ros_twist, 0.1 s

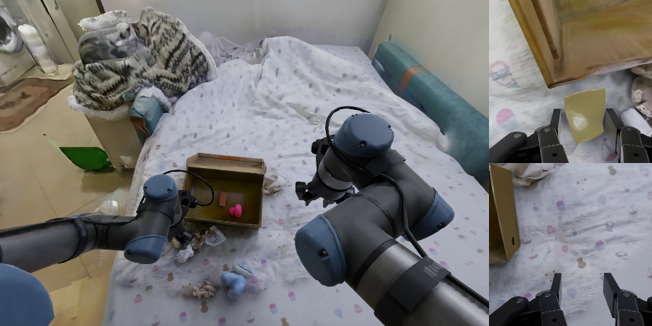R 418 -259 466, 26 -3 -97, -13 -99 0, 41. L 419 164 239, 3 9 -100, -36 -93 -9, 43. Camera 67 -63 987, 69 -1 -72, -1 -100 0

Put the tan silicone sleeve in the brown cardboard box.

right_twist: {linear: {x: 0.000, y: 0.000, z: 0.000}, angular: {x: 0.00, y: 0.00, z: 0.00}}
right_gripper: {position: 0.041}
left_twist: {linear: {x: 0.000, y: 0.000, z: 0.000}, angular: {x: 0.00, y: 0.00, z: 0.00}}
left_gripper: {position: 0.039}
